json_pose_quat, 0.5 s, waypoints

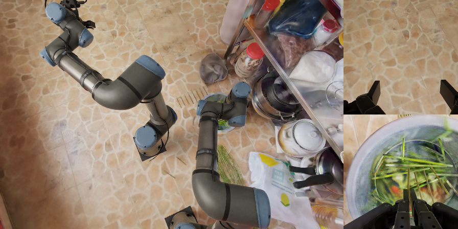R 478 225 288, 0 0 -100, -99 14 0, 5. L -77 930 490, 17 47 -87, 94 -33 0, 87. Camera 43 9 1406, 12 28 -95, 91 -41 0
{"right": {"position": [0.478, 0.225, 0.288], "rotation": [0.001, 0.655, -0.756, 0.000], "gripper": 0.005}, "left": {"position": [-0.077, 0.930, 0.490], "rotation": [0.149, -0.787, -0.560, -0.212], "gripper": 0.087}}

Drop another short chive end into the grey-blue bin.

{"right": {"position": [0.477, 0.225, 0.291], "gripper": 0.020}}
